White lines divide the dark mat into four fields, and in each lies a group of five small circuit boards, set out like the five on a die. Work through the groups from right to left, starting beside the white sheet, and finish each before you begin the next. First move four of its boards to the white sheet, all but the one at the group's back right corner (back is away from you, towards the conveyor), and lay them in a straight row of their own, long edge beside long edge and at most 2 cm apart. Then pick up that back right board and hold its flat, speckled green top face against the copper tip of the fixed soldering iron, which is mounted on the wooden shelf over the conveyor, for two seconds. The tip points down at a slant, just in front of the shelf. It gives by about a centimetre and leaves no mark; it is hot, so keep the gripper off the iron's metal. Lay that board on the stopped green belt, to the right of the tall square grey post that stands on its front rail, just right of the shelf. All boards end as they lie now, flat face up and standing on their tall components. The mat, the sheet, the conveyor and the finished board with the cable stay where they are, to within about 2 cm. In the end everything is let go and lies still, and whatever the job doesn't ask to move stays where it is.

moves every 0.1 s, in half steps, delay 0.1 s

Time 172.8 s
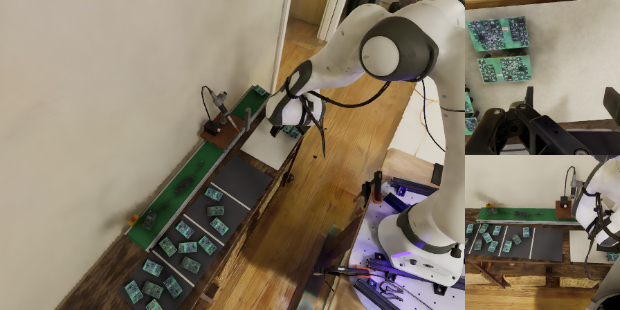C559 R548735418487599510435499424075e582579357

R460478410498524498513
R460478410498524498512
R477476434498518498500
R479476434498518498500
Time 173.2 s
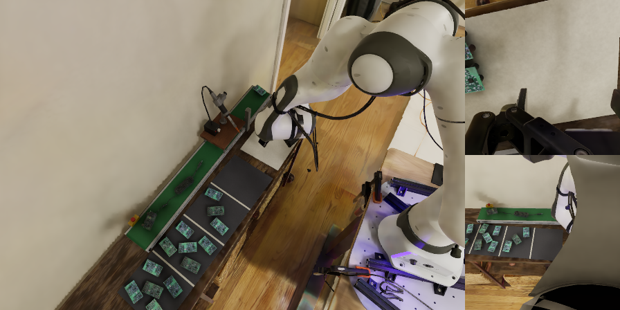C559 R538736406489599510426499432088e574578350

R477476432498520498500
R469478423498522500500
R479478434498516500500
R476478430498516500500
